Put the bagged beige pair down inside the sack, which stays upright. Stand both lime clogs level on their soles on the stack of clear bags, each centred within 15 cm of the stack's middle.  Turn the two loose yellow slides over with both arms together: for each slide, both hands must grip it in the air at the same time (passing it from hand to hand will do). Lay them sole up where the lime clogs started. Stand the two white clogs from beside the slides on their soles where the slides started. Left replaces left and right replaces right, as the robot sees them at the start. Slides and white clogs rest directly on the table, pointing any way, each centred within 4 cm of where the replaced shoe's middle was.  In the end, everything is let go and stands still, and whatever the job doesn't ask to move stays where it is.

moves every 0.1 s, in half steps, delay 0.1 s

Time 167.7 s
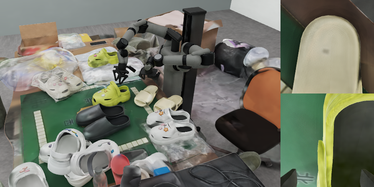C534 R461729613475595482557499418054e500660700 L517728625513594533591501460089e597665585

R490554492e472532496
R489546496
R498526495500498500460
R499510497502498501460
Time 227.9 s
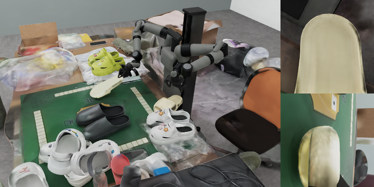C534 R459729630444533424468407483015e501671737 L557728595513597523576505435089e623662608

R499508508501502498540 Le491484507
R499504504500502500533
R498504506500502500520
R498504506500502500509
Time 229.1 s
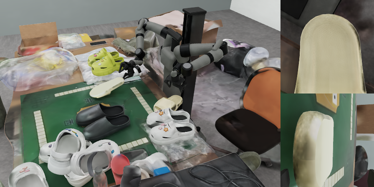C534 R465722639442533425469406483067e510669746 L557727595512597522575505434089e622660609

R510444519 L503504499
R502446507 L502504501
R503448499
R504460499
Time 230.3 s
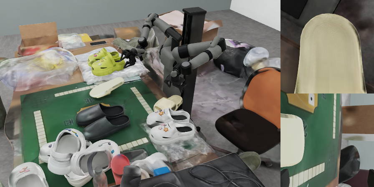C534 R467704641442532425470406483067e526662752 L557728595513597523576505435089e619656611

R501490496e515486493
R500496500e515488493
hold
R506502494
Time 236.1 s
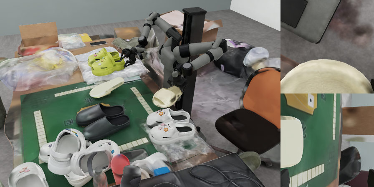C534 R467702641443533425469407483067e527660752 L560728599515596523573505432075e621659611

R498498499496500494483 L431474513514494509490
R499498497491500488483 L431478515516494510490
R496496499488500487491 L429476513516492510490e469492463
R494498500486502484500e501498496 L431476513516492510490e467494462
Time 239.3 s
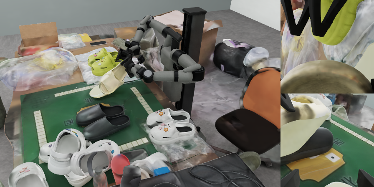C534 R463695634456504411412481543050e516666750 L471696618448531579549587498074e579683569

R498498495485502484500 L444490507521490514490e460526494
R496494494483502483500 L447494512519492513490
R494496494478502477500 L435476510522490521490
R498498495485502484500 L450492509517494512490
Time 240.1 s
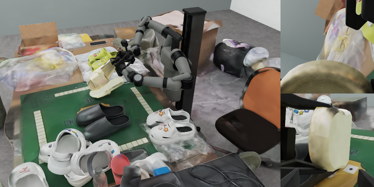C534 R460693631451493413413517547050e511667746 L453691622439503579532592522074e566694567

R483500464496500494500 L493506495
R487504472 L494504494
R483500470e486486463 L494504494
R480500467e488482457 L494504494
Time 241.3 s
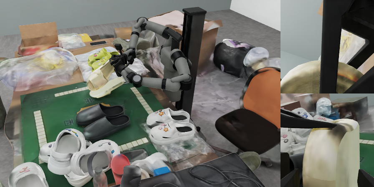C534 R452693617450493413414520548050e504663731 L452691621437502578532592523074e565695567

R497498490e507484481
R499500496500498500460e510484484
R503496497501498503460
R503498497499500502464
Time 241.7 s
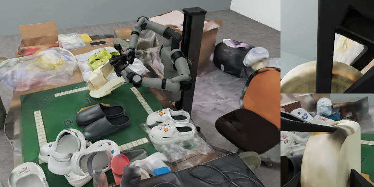C534 R450693617450494414415520548018e504662729 L452691621437502578532592523074e565695567

R506498496500498500483
R508496495500498500491
R508498496500498500491
R506496496500498500491
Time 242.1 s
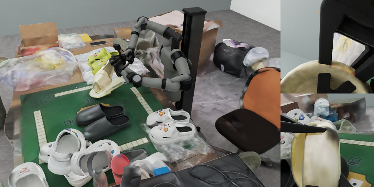C534 R450693617449493414415520549011e504662729 L452691621437502578532592523074e565695567

R506498496
R506496496
R506496496
R506496496
R506496496
R506496496
R506496496
R506496496
R506496496 L500502500501500498517
R508496496 L500502500501500498517
R506496496 L500502500500500500516
R505496498
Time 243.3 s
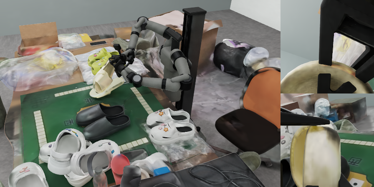C534 R451692617450493414414520548011e504662729 L452691621437502578532592523089e565695567

hold
hold
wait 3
L521496489
L545492476
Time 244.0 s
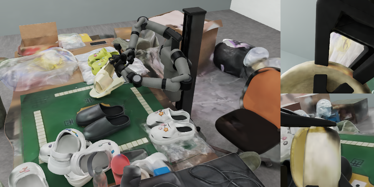C534 R451692616450493413414520548011e504661728 L453691620437502577531592523089e567693567

R501504498504498508491 L557490459
R501506498509496516491e513482481 L558490451
R503504499509496516491e516478478 L542496462
R501492496508496520491 L543502464493502495461
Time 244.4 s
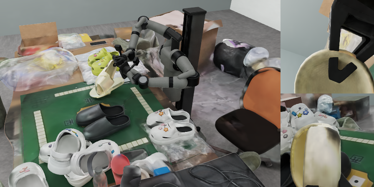C534 R452696617453496412412512547011e506660727 L463690611436503577531592522089e576687567

R502490494508494524491 L552506462487504495461
R501498496510494525491 L557510455481504493475
R501506498513494528491 L557514459474504490495
R504502495515492535491e513482469 L563518468467506490500
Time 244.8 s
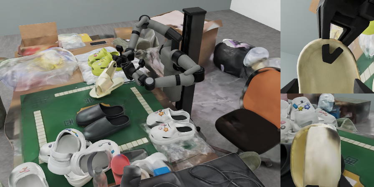C534 R452696616457496410410494543011e508657723 L473692604439515578536593510049e583681570

R504502495517492536491e514480467 L567514469463508491500
R505500493519492537491 L567514467461508490500
R505500493517492536491 L567516469461506490500
R504500495517492536491 L567514469461506490500
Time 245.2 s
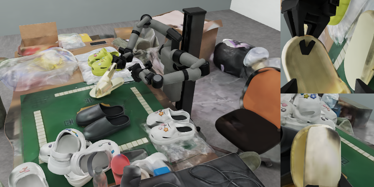C534 R453698616463499407412467535011e510654718 L485696598445538574543589486049e590674574

R506504494517492536491 L567516469461508490500
R504504495517492536491 L567516469461508490500
R505504493517490536491e497502497 L567516467462508488500
R504502495517490536491e494504506 L567514467461506490500
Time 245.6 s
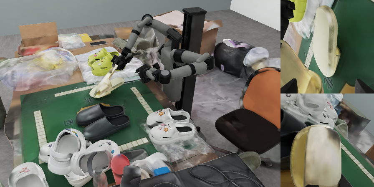C534 R455700614470504405422442523011e512653714 L498701592452560564549579462049e596668580

R501508498520496533491 L564514466461506490500
R498512499520500533491 L565514468462508488500
R510514489524500534491e492506521 L563516468460508488500
R522516480524498532491e473524552 L562516465460506488500
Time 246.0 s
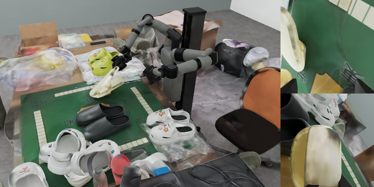C534 R456703613470513405438422509011e511653715 L510705584460579547553562442049e602663585

R519518488522504527491 L561514467462508488500
R510534497527512525491 L561516467462508488500
R523530485527510525491 L559518466462506488500
R536518472525506526491e485508495 L560518469462506486500
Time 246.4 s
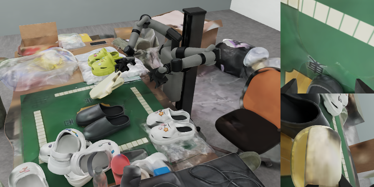C534 R461708609463524410454411495011e508655719 L522709576469592525555539426049e607661590

R531526473525506526491e481510487 L558516468462506486500
R530536477526508522491 L557516467462506486500
R524542481520506516491 L557518465462504486500
R524542481510500512491e448546492 L555518465462506486500
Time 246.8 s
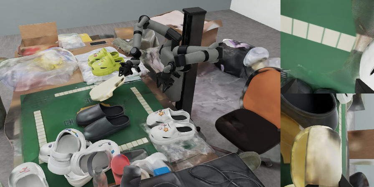C534 R466713605453533418468407481011e504658717 L533714569478598502555514418049e612661595

R510550491504500506491e437566505 L555516465462506486500
R502562501 L555516467464504487500
R500552500 L554514469464504487500
R499542497 L551514465464504487500
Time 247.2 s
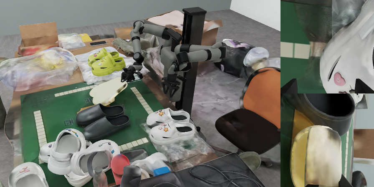C534 R467724605452535419469407478011e495667716 L544718561488597477553487416049e618662600

R501522496497500501540 L540508472472504490500
R503510499500500500540 L531506479479502494500
R503502497500498500540e486526510 L514500490488502498500
R501498496499498502530e488524510 L504498501
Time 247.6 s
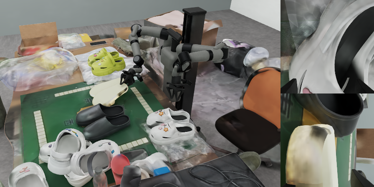C534 R468725603453533418472406479051e492673717 L551721557494593463550471419049e622665603

R499506504498502499517 L497496503
R493508508500502500508 L497496503
R510488525 L497496501
R528478546 L497496501
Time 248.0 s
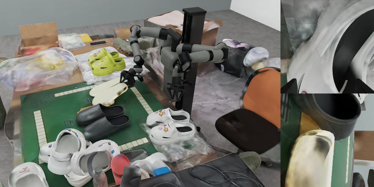C534 R468726605453533418471407479068e492674720 L551721557494593463550471419049e623665603

R531462554 L497496501
R522448551e528492570
R520446545e528496570
R508444541
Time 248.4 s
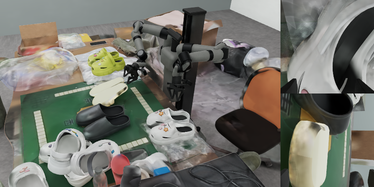C534 R476717614454532417471406480068e498669731 L551720557494593463550471419049e623665603

R496440539
R496428535
R496434539
R490442550
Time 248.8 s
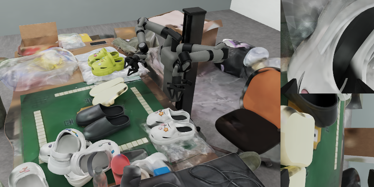C534 R475705622453532418471406480068e508665742 L551720557494593463550471419049e623665603

R485444552
R492464533e556480527
R494468530e556480520
R498466529
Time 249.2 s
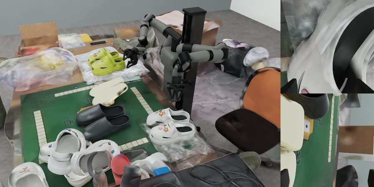C534 R474698630454533418470407479068e520662750 L551720557494593463550471419049e623665603

R487458536
R488468532
R492476523
R494482517e535490504
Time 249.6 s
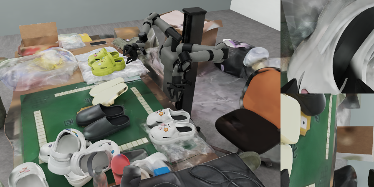C534 R472692636453532418471406480068e528661754 L551720557494593463550471419049e623665603

R495484513e534488500
R498482510
R503484503 Le499492508
R500492506 Le499492508
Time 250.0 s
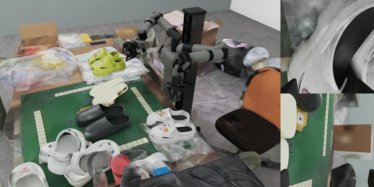C534 R472689638453532418471406480068e533660755 L550719557492593463550472418049e623665603

R497490509 L505506498
R499490508e520494499 L505506498
R497490508e518492496
R499494502
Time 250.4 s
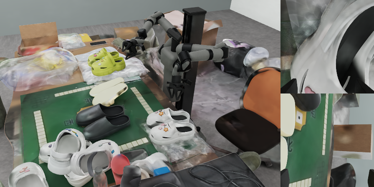C534 R470687641452532419471406481068e536660755 L550720557493593463550471418049e623664604

R506498494
R504502495
R504502495
R503502497
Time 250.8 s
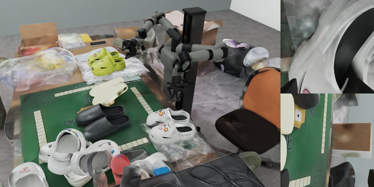C534 R470686641452532418471406481068e537659755 L551720557493593463550471418049e623664604

R503502497
R501504496
R501502496
hold
hold
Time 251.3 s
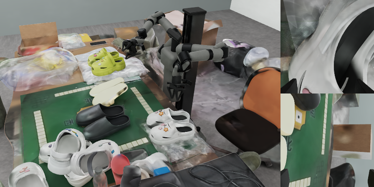C534 R471686640453532418471406480068e537659755 L551720557493593463550471418049e623665604

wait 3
L506514496500508500500
L511526493500518500500
L513538494500526500500
L511536487499528502500
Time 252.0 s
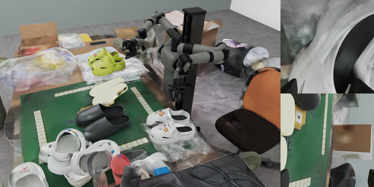C534 R471687640453532418471406480068e537659755 L553726555490593464542471414049e625669603

L504540484499520502500
L494540481497510501500
L485546482
L492554482
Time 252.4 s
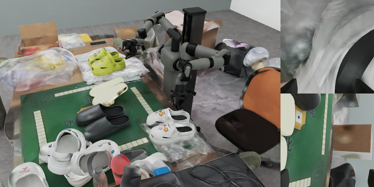C534 R471687640453532418471406480068e537659755 L553735551486592464535471411049e626674602

L494550483
L495548485
L498528493503500499460
L502512501503500499460
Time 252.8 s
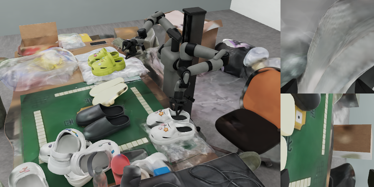C534 R471687640453532418471406480068e537659755 L552743549486592465535471411036e625673601

L500504500500500500465
L501502498498500499483
L503502497499500497493
L503502497499500497494
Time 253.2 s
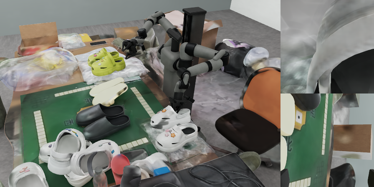C534 R471687640453532418471406480068e537659755 L552743549485593465534472410006e624673600

L503502499499500497495
L503502499498500499495
L500474500
L502448501
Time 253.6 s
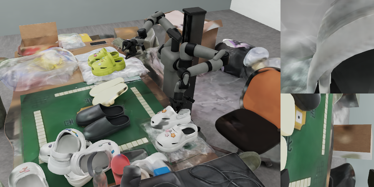C534 R471687640453532418471406480068e537659755 L553743548487592464534471411006e624673600

L498416499
L493402502
L495418502
L494438504e496484501
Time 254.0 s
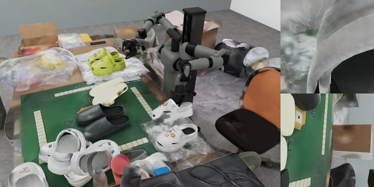C534 R471687640453532418471406480068e537659755 L553726548487592463534470411006e624672601

L496470505e495486502
L501494504
L507510509505500498495
L502502507
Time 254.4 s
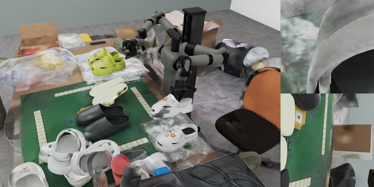C534 R471687640453532418471406480068e537659755 L552722548486592464534470411006e624671600

L500500506
hold
hold
L487502525504498501495
L473506552505494504495
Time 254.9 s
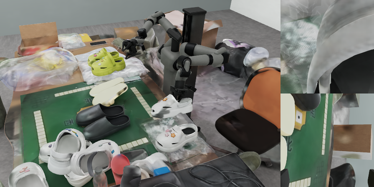C534 R471687640453532418471406480068e537659755 L551723550486593465535472411006e624670601

L466510564505494504495
L469512561506492502495
L467514556505492504495
L465514560507492505495
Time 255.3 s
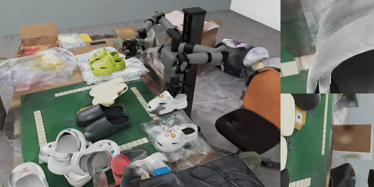C534 R471687640453532418471406480068e537659755 L544724564485594469539477411006e623667601

L467516562507492505495
L467512560507490505495
L481508534504494501495
L480506533503494503495
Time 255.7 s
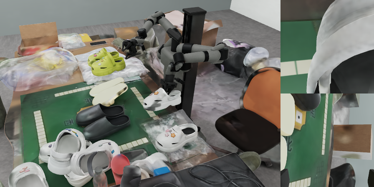C534 R471687640453532418471406480068e537659755 L538727577484595474542483411006e622665601

L471508545502492505495
L465512568507492505495e494514483
L480508537504494501495e495518479
L474504535503496503495
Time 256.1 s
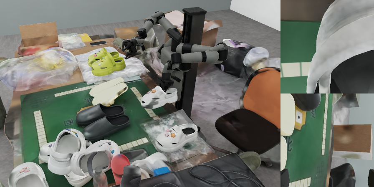C534 R471687640453532418471406480068e537659755 L534730587485596477546486412006e621666600

L463500544502494507495
L463510567507494505495
L477510545506498502495
L480510537504496501495e485514477
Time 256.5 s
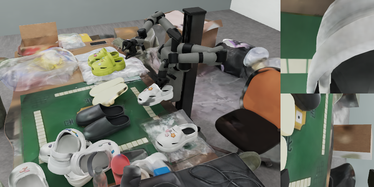C534 R471687640453532418471406480068e537659755 L528730596481596478549490414006e618667596

L471512551506494502495e478516473
L460506569507496505495
L470496540
L479506541504498501495
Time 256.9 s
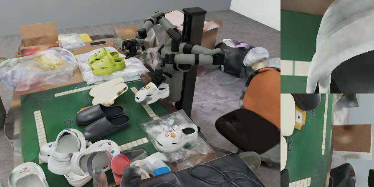C534 R471687640453532418471406480068e537659755 L523732605481596481552494415006e613668592

L473510552506494502495
L467514569506496502495
L479506546
L479508541502498501495
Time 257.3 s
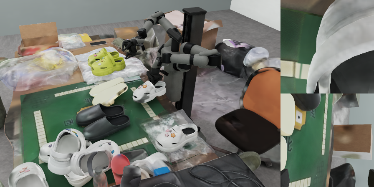C534 R471687640453532418471406480068e537659755 L518734615480597484555498416006e607668588

L474518548506494502495
L478530548
L485528531503498503495
L490530511
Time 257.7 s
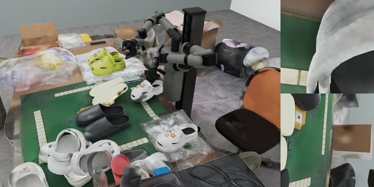C534 R471687640453532418471406480068e537659755 L514739623480597487558501418006e600667586

L494532504
L496518501500500500535e488488509
L497508501500500500535e494488511
L494496498497500501527
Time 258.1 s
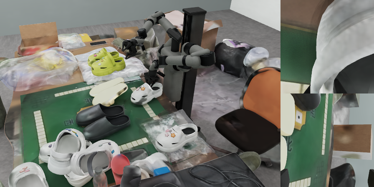C534 R471687640453532418471406480068e537659755 L514743623480597487559501419033e598666586

L497500501500500500507
hold
hold
hold
